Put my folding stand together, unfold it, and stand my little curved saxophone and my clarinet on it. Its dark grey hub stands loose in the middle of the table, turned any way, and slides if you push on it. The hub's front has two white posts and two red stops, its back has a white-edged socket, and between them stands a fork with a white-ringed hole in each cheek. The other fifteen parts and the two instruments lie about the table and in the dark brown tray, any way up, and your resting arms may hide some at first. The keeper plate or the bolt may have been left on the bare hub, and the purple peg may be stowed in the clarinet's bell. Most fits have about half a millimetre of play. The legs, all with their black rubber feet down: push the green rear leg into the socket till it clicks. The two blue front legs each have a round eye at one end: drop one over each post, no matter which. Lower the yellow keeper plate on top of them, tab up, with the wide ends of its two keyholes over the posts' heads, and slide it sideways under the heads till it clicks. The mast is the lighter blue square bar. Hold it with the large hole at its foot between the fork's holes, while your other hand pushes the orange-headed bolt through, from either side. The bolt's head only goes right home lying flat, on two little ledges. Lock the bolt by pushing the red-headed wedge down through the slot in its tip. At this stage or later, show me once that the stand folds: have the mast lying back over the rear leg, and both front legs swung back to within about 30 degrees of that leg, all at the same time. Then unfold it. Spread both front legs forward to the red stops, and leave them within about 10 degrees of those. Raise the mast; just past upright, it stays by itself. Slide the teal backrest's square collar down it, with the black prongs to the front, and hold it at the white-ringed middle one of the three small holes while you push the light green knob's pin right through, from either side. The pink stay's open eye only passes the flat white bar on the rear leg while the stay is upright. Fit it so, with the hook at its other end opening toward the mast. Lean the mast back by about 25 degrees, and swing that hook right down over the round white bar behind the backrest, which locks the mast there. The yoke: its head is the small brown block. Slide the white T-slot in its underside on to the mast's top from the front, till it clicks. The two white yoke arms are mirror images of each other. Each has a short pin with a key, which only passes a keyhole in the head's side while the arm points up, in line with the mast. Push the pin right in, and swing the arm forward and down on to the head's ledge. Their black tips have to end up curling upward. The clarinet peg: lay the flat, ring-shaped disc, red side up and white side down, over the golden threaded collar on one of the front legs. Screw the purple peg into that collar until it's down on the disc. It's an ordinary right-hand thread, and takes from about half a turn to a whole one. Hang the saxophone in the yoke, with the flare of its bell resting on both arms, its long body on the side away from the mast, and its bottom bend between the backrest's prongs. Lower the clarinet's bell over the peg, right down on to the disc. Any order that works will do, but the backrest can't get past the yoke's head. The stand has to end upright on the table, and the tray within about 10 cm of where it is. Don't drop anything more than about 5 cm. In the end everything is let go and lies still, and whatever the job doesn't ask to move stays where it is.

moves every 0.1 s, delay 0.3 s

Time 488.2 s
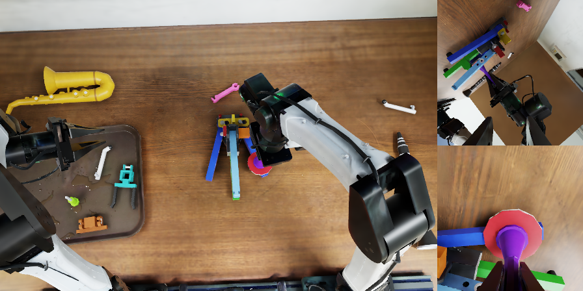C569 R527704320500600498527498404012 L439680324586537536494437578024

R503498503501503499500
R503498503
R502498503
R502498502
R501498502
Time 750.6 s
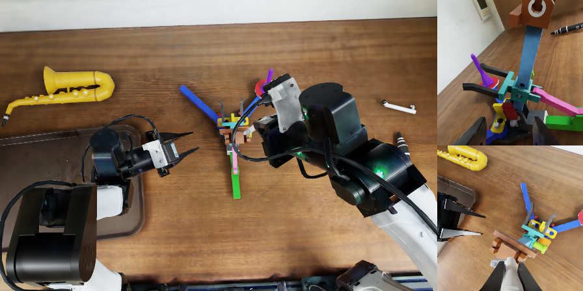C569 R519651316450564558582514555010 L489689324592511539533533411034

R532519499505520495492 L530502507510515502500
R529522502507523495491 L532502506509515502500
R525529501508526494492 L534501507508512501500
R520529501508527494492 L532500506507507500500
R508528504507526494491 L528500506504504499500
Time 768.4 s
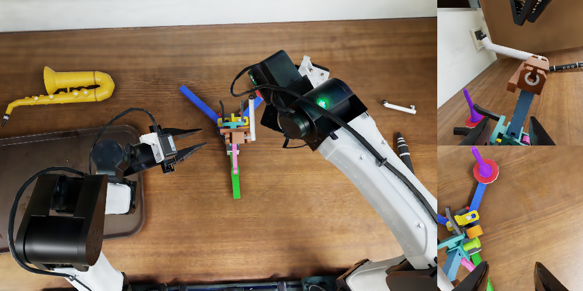C569 R536663327516587546593502463034 L493676321594494533533519408028

R533517512497517505500 L486477496484487489500
R533518512497517505500 L486476496485487489500
R533520513497517505500 L486474496486488489500
R533525513496516505500 L486476496486488489500
R535528514494516504500 L486475496487487489500
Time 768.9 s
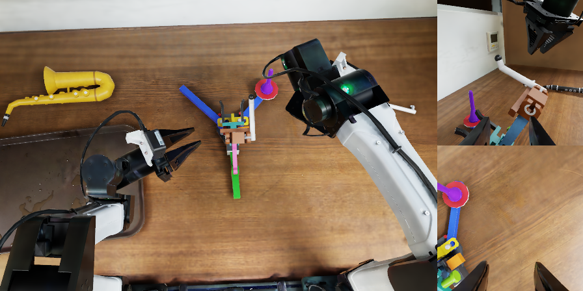C569 R551667332523588542582505444034 L490666317589490545545499411028

R535531514493516504500 L487475496487487489500
R534531515494516505500 L487475495487487489500
R534530516495516505500 L487475495488487489500
R534530515495516505500 L489472496489487488500
R534530516495516506500 L489470497490488488500
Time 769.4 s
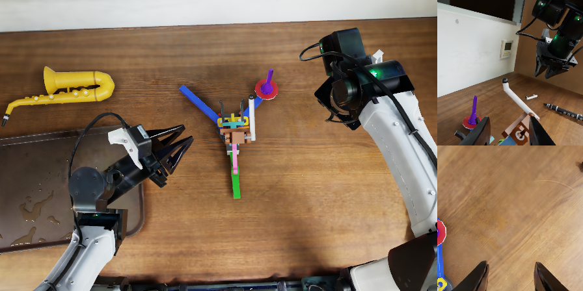C569 R566672338529589535568507427034 L486654314581488558555479419028

R534528518496516506500 L489465499491487488500
R534524520498517506500 L489460499493487489500
R534522522500517505500 L489460499493487489500
R534521522500517505500 L488461499493487489500
R535523521499518506500 L488462499492486488500
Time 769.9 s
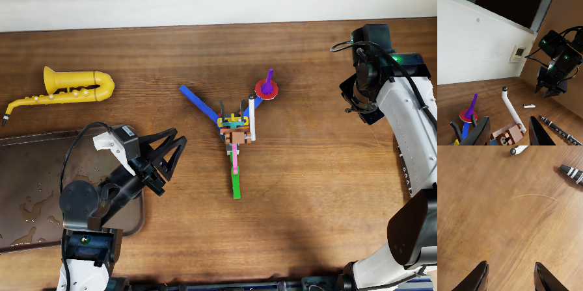C569 R582682342532592524552504414034 L484647310572491569561459432028

R536524521499518506500 L488462499492486488500
R534525519499518506500 L488463499493486488500
R533525517499518506500 L487463500492486488500
R533526517498519506500 L488464500491485488500
R530525515498518505500 L488468502492486488500
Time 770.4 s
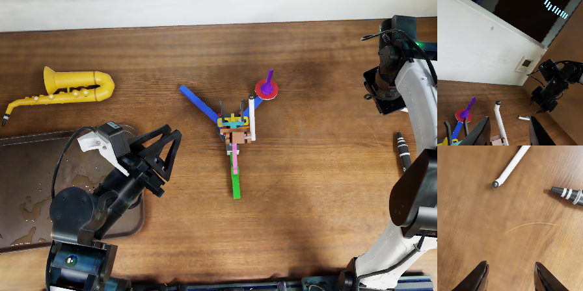C569 R597689350533593516532505405034 L482635308561493579563444446028

R531528515498520505500 L487468503492484487500
R531529514498520506500 L487471504490484487500
R527526512499518505500 L488475505491485489500
R524526509499518505500 L487478507492485489500
R519523508499517505500 L488482507492486490500
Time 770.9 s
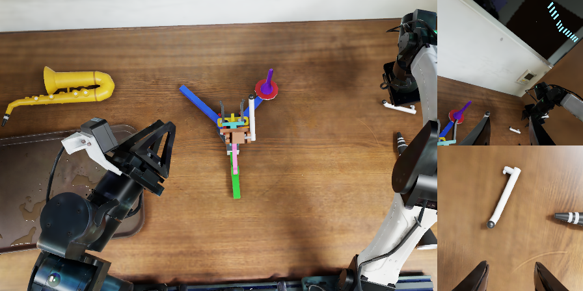C569 R610697356533594507511504401034 L481625306551497586561430462028

R517522509499516505500 L489483507493487490500
R515523506499514505500 L490484506494489491500
R510519504499511504500 L491488505496491493500
R507518502499510504500 L492490505496492494500
R506517502499510504500 L494491504496493495500
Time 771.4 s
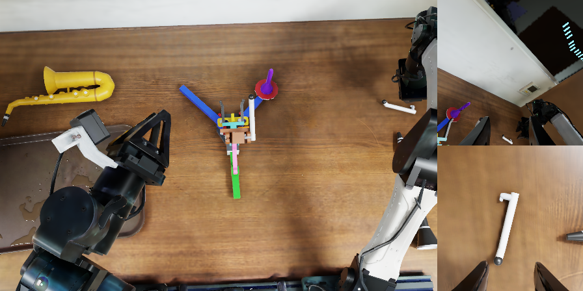C569 R619702360531595500492503400034 L479619307540503592557421478028

R507519502499510504500 L495490504496493494500
R508521501498510504500 L495490504496493494500
R508521501498510504500 L494490504496493494500
R508520501498510504500 L494490504496493495500
R506518500499508504500 L495491503498494496500
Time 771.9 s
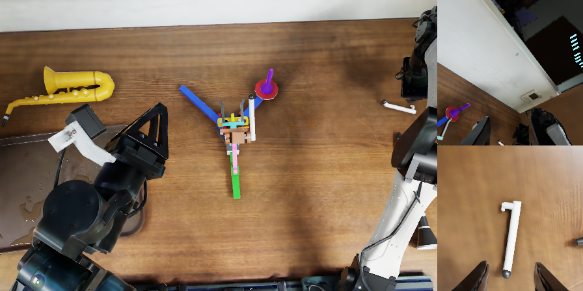C569 R622705361529596498483503402034 L479617308534506594553416487028

R504516500499506503500 L495492503499495497500
R502514499499505503500 L495494502500496498500
R501514500499504503500 L496494501500497498500
R501515499498503503500 L497494501
R501515499498503503500 L497494501
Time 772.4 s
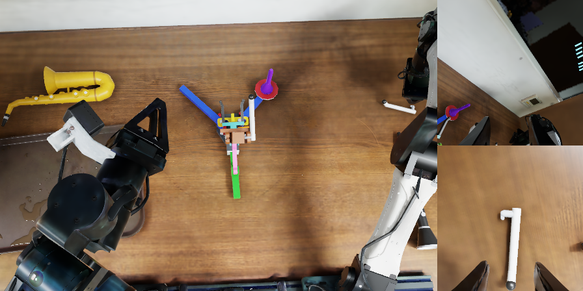C569 R624706362528596495476502403034 L478616309530509595550414493028

R501513498498503503500 L497495501
R501507498 L498498500
hold
hold
hold
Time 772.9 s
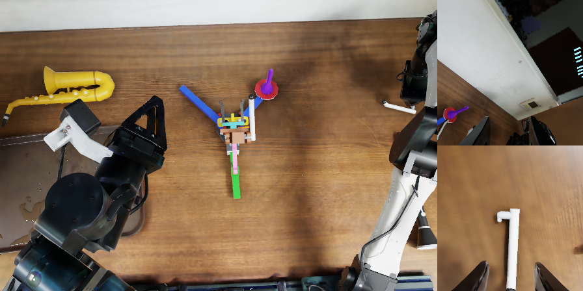C569 R624710361526596493474500404034 L477615309528508596549413493028

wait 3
R503509499
R506516499
R506518496
R505518494
R505517494498500500500
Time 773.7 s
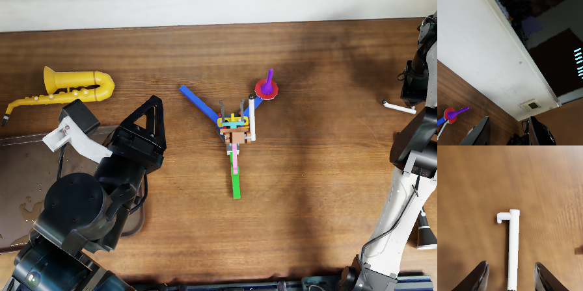C569 R625711362525597494473501404034 L477614309528508596549413494028

R503516495
R503515494
R503514495
R502512494
R502512495
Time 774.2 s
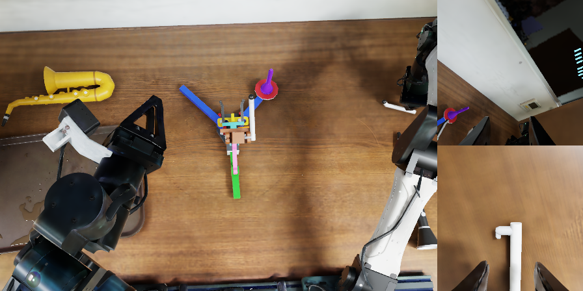C569 R627716361525597493471501404034 L477614309528508596549413494028

R502514495
R502513495
R501511494
R500509494497498500500
R500508495
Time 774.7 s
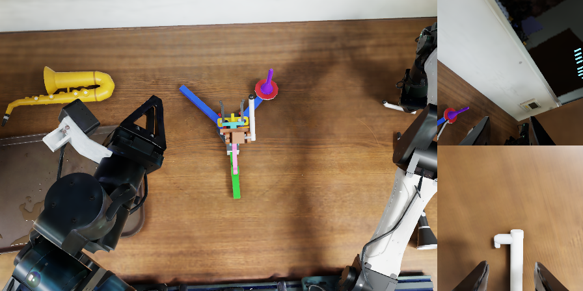C569 R628719361525597494470502405034 L477614309528508596549413494028

R500507496
R500507496
R500505496
R501503497
R501501499
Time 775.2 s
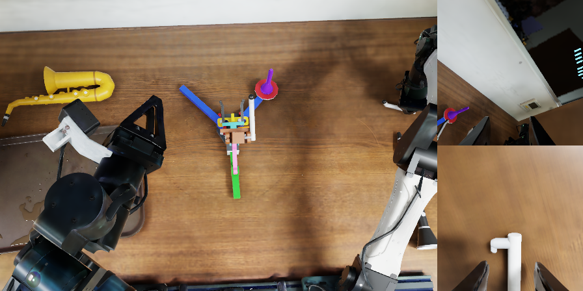C569 R628721360525597493471501404034 L477614309528508596549413494028

hold
hold
hold
hold
R501499500501500500466
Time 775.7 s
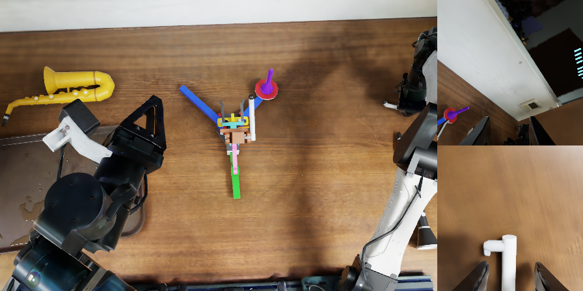C569 R627722360525597492472499404034 L477614309528509596549413494028

R501499500501500500466
R500500499500500500489
R500499499500501500492
R500499499500501500492
R500499499500501500492
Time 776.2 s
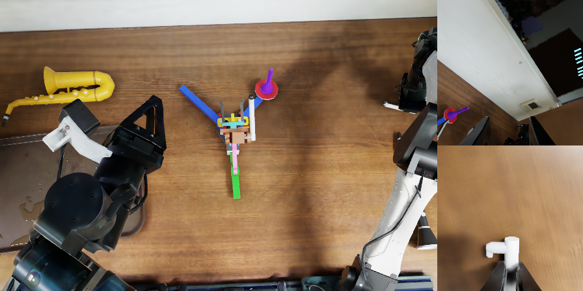C569 R628722360525596492472500404009 L477614309528509596549413494028

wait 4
R500489499 L499504502497497497500
R499478499 L498509503494494494500
R491471504505496502492 L497517514492489489500
R485464514513493504492 L495522524491486486500
R475461515516490506492 L496527533491485486500
R466458516518488508492 L499532536490486487500
R464463516516488509492 L497532533491488489500
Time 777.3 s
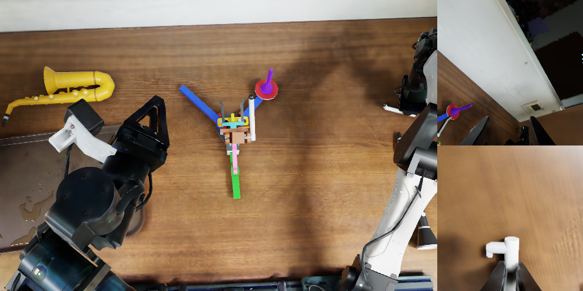C569 R627721357524597489472496404009 L478617311524513596545411501028

R457468515515487510492 L496533533492488490500
R451470517516485510492 L496533535493489490500
R450471517515486510492 L495533533493490491500
R449468517515486510492 L496535533492490492500
R448467517515487510492 L497532532493491492500
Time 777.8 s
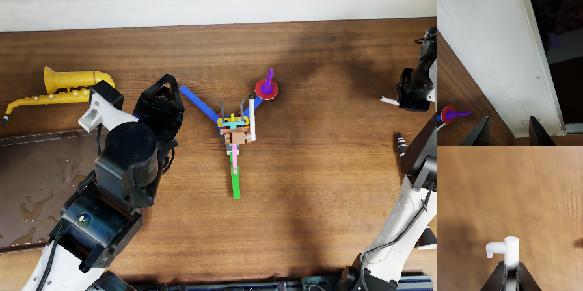C569 R619712359516598508480511403009 L480627326514521597532406516028

R446468516515487510492 L497530533494491492500
R444468516515487509492 L496525534495490491500
R444468515515487509492 L496520534495490491500
R445468514515488510492 L496515534496490490500
R445468514514489510492 L495514535497490490500
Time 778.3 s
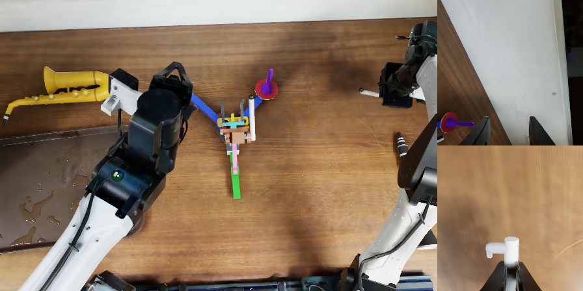C569 R603706363505597523490524403009 L481640339506530595522407528028

R444469513514490510492 L494514536497489490500
R443469513514490510492 L494516536497490490500
R443469511513490510492 L494515533497490490500
R443469511513490510492 L493513531497490490500
R444469510513491510492 L494511529496490490500
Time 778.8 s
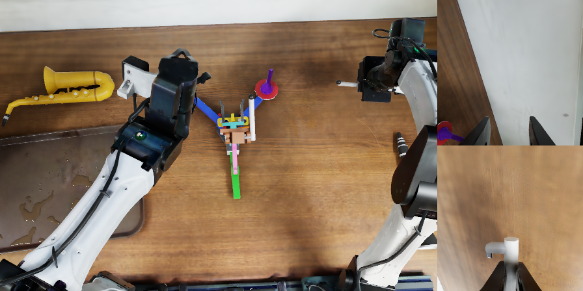C569 R586699366494593537499537407009 L482649353500538593511408537028

R444469509512491510492 L493508519497492493500
R444469508512491510492 L493505510499494495500
R444469508512490510492 L492501504500496497500
R444469507511490510492 L492499503501496498500
R443469506511490510492 L492500503501496499500
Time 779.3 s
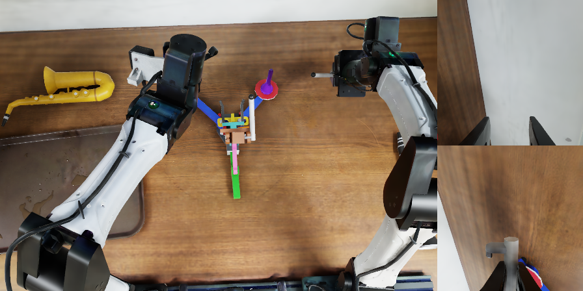C569 R568694370483586547503549413009 L483654364496543590500410543028

R444468506511490510492 L493500503500497499500
R444468505511490510492 L493500503500497499500
R444468504511490510492 L495500502
R444469503511491510492 L497501501
R444468502511490510492
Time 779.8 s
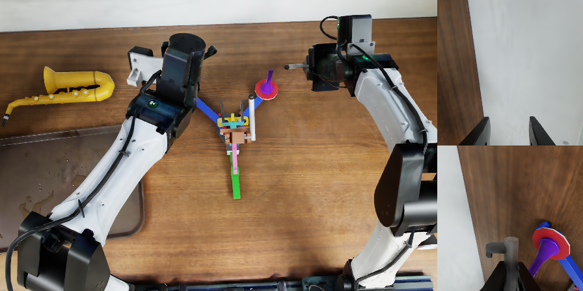C569 R550689374471578555507559419009 L482654364495543590497410543028

R444468502511490509492
R445468502511490509492
R445468502510490509492
R445470502510490509492
R445470504510490509492
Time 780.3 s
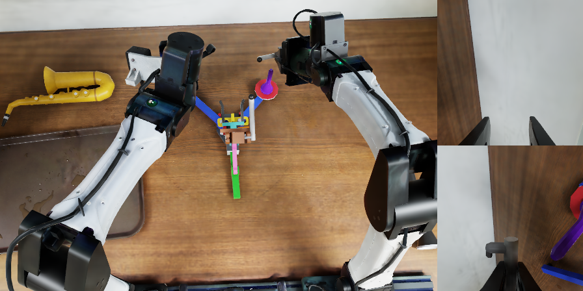C569 R533683377460568561508569428009 L481654365494543590496410543028

R444470506511489510492
R443472508511489510492
R443474507510489509492
R443476506509488508492
R444474505510488508492
